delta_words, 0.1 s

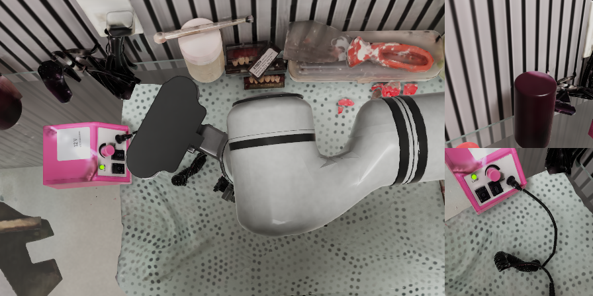R -15 651 110, -10 98 15, 50 -8 86, 42. L -410 636 95, 34 57 75, 91 -1 -41, 66. Camera 733, -5 98 20, 100 5 0

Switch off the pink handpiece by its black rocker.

R right 7 down 5 near 2 tipnear 1 cw 3 tipright 2 open 1
